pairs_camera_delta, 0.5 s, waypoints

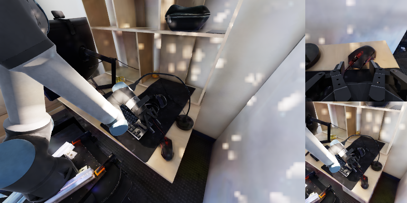R 13 136 531, 67 74 2, -58 54 -61, 50. Camera 554, 0 -76 -65

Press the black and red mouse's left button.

position x=+10 y=+14 z=-8 rotation rx=+0.1 ry=-0.1 rz=+0.7 grip=+1
